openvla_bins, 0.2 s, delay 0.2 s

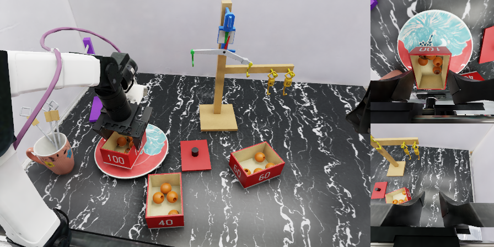R 381 -19 509, 3 -37 93, 100 0 -3, 42. L -169 47 664, 6 52 85, 96 19 -19, 82. Camera 552, -2 -73 -68

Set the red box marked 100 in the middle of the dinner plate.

128 128 128 128 128 128 120 128 128 128 127 128 127 188
